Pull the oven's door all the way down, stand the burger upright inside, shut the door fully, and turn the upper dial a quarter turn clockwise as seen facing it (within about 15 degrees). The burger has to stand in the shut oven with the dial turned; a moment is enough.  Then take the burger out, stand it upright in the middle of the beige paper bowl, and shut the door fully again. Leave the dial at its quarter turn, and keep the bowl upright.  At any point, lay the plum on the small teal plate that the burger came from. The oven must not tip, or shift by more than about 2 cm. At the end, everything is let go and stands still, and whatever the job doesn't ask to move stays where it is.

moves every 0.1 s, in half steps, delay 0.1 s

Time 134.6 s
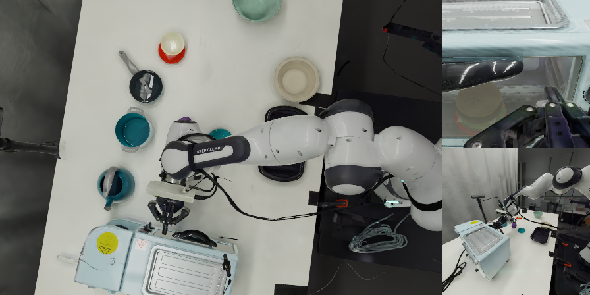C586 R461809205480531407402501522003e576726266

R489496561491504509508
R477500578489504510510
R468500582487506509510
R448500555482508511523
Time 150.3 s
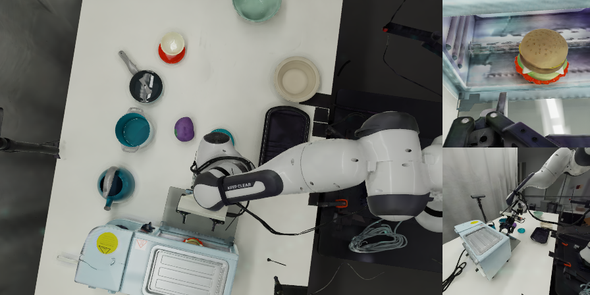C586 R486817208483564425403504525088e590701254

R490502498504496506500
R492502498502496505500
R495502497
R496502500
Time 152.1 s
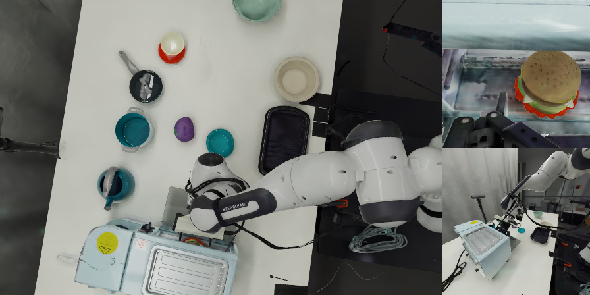C586 R483823192485565426402498519088e584707250

R480536453497508496500
R480526462495508496500
R482516472495508496500
R484512477495508496500
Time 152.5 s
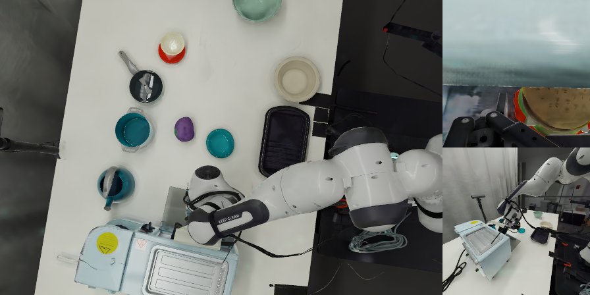C586 R481829186485566426402499519088e581711248

R488506483495508496500
R490500489495508496500
R491498491495508496500
R492496494495508496500
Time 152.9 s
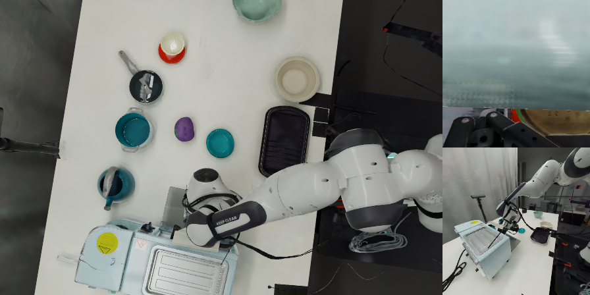C586 R480830184485565426402499519088e580713247

R494496493497508496460
R496496494497508496460
R498498495497506496460
R500498496499504497460
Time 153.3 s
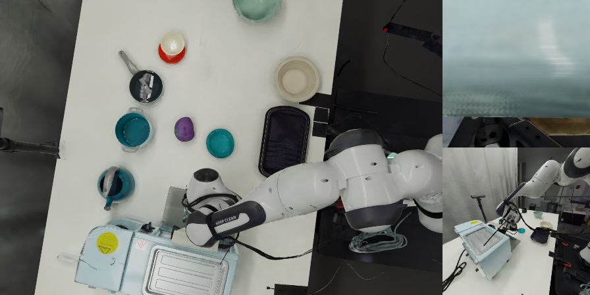C586 R479830184484565426402499521076e579713247

R501500494499504497460
R501500494498502499460
R503500495500500500460
R503500495
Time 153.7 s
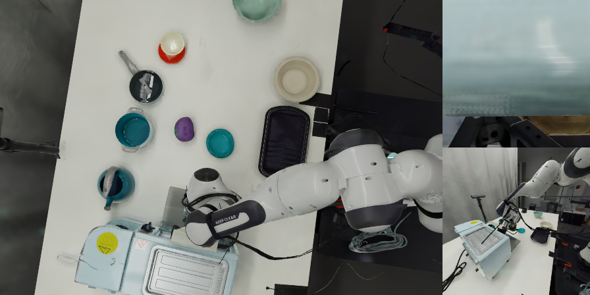C586 R479830184483565425402500522075e580713247

R503500495
R503500495
R503500495
R503500495
R503500495
R503500495
R503500495
R503486499
R505474503
R511464529
R517452559
R524448577
R538450599
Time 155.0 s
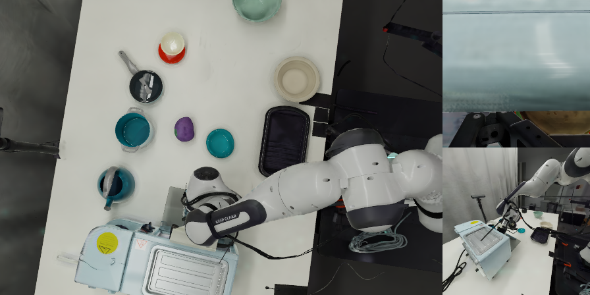C586 R478827188482564426403499523075e581711248

R549456609
R554460611
R559466609501494498490
R563470607503492499490
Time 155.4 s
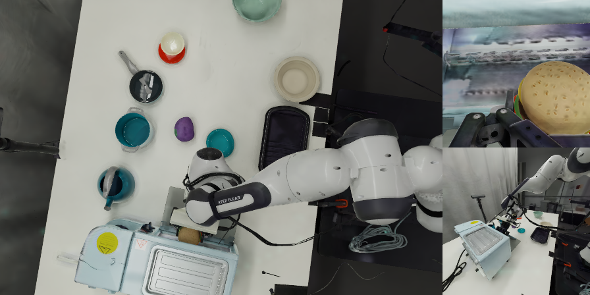C586 R479823200480564425403501526075e584707252

R565474606502490501490
R571476604504490502490
R573478603504490502490
R576478602504490500490
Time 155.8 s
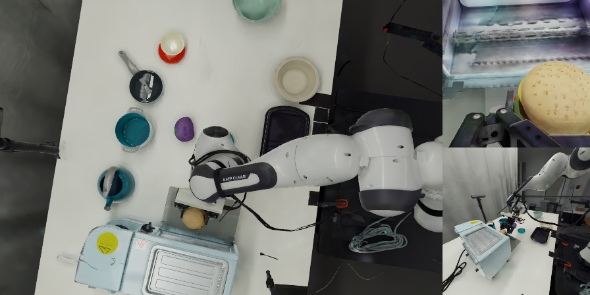C586 R483820214480563425404501527075e588704257

R582480598504488500490
R585480597503486499490
R588482594502486501490
R592484592502486501490
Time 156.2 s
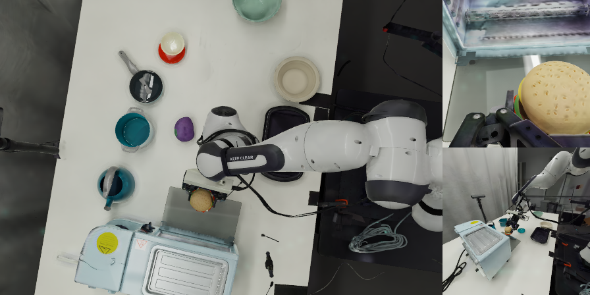C586 R490819229481563425403501526075e592700261

R597486590502484501490
R599486586503484499490
R600486584504484500490
R601486582504486502490
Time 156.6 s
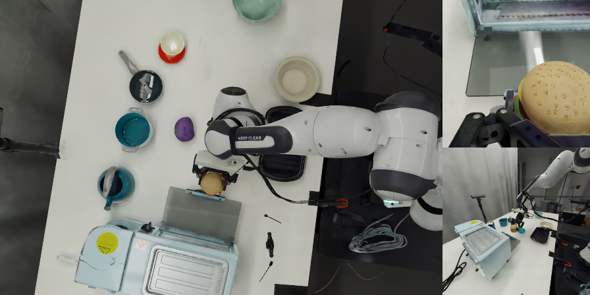C586 R498819240483564425403501523075e596698264

R600486580502486501490
R601486581502486501490
R601486581502486501490
R601486581502486501490
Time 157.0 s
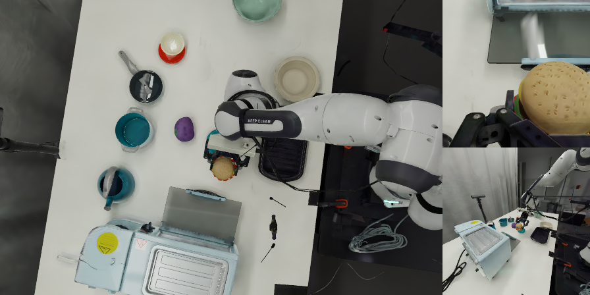C586 R508819254485564425402501520075e600696268

R602484579500486500490
R602484579500486500490
R600484578500486500490
R599484577500486500490
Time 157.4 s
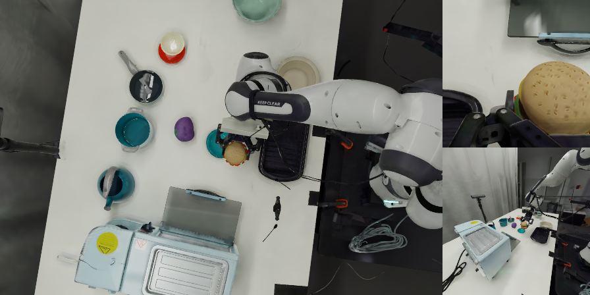C586 R518819265487564424402501518075e603695271

R600484575500486500490
R600484575500486500490
R600484575500486500490
R600484575500486500490
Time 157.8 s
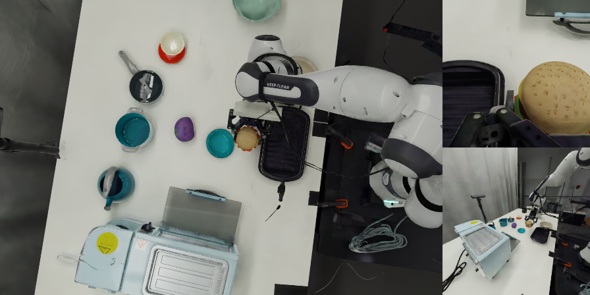C586 R526819276489564424401501515075e605695274

R596484574500486500490
R595484575499486502490
R592482576499486502490
R590482577499486502490
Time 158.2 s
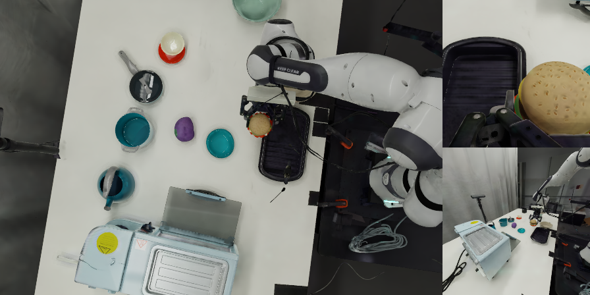C586 R536819287491565424401501513075e608695277

R589484579500486500490
R589486579498486499490
R589488579498486499490
R588494581496486498490
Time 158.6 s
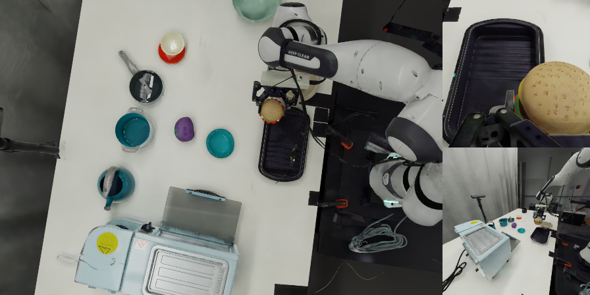C586 R547818299492566425400500510075e611695281

R587500583496486498490
R585502582496486498490
R583508583496486498490
R578512578496488498490
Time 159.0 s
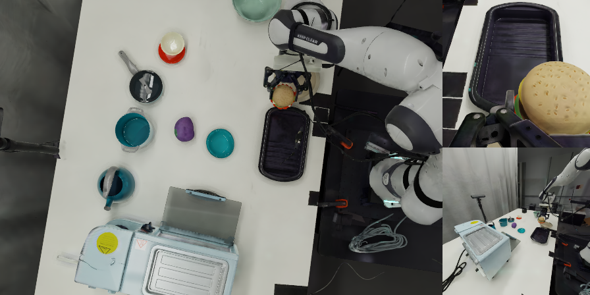C586 R556819311494566425400500508075e612697285

R571512571496490500490
R564512561494490499490
R553506542495490497490
R547504535495490497490
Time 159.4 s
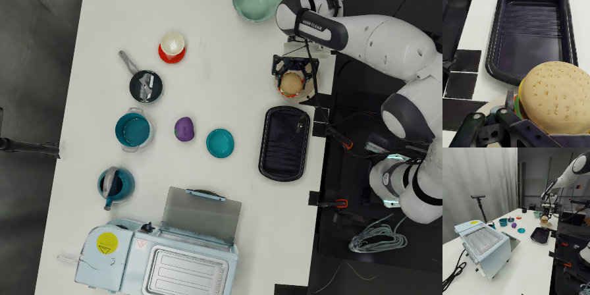C586 R562821320494566425400499507075e612700290

R546502530496490498490
R546500528496490498490
R546498528496490498490
R547498526496490498490
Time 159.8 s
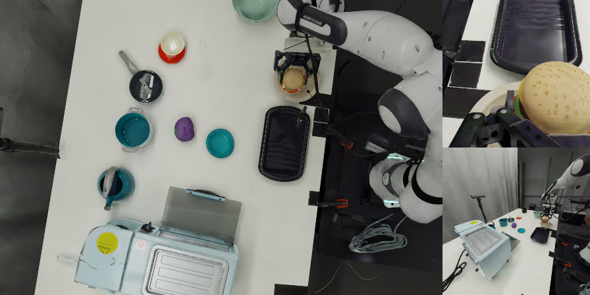C586 R563823322494566425400499507075e611702292

R545498526496490498490
R546498524495492497490
R546498524495492497490
R544496519495492497490
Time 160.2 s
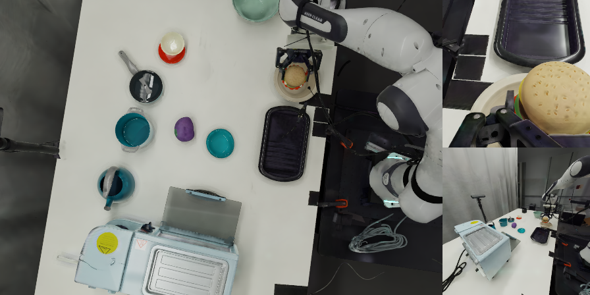C586 R564823325495566425400500507075e611704293

R540494514496490498490
R538494509496490498490
R537492506496490498490
R535492505496492498490
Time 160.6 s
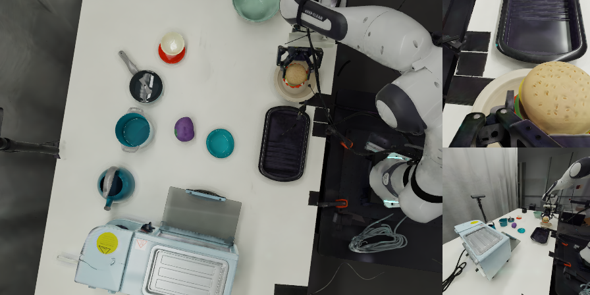C586 R565824326495566425400500507075e611705294

R535492505496492498490
R530492507496494498490
R520494505
R510498502
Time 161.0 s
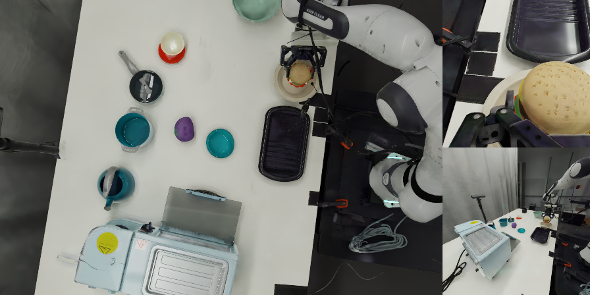C586 R569823327498565424400501503075e612705295

hold
hold
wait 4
R498530499
R500560500
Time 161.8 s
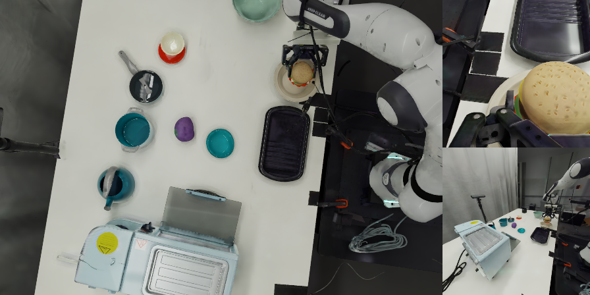C586 R570823327498564423400501503075e612705295

R502580501
R498578504
R494564504
R490548507
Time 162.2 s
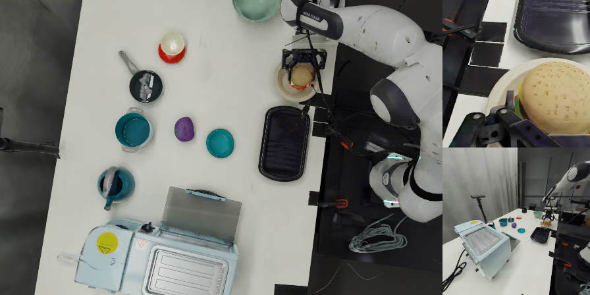C586 R572833326500563423400502502075e610710298

R488538507
R486524507503504504490
R487516505503504504490
R487510505503504504490
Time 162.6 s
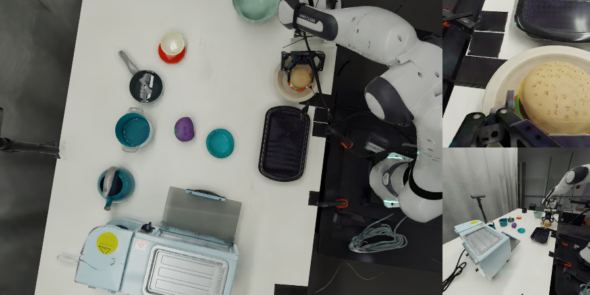C586 R572837327501563422400502501075e609712300

R487508505503504504490
R487506505503504504514
R488506503503504504511
R488506501503504504511
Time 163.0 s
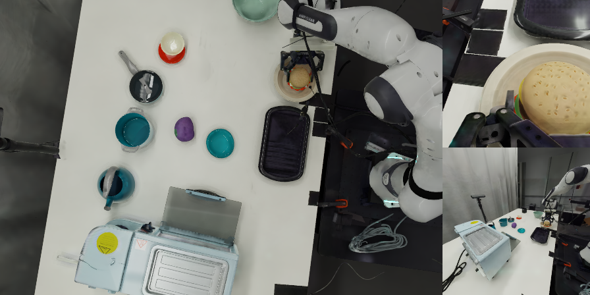C586 R571838327501564423400502501081e608713300

R491504500500504504505
R494462499
R498420499
R501394498
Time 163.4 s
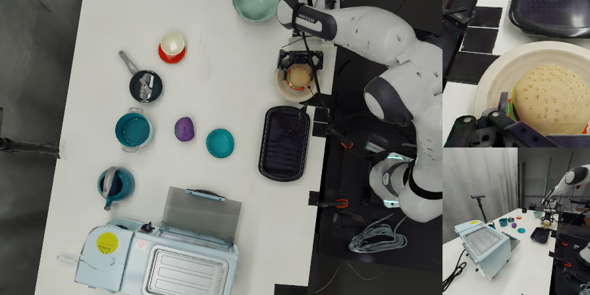C586 R570837328499564423400501502086e609711299

R504376497
R507376494
R513382491
R517418488499502493500
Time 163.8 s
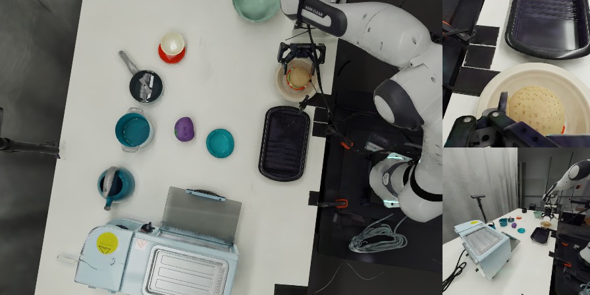C586 R568823329497564423400497502086e612706296

R520450485500502491500
R523474484500502491500
R526488483498502490500
R526490483498502490500
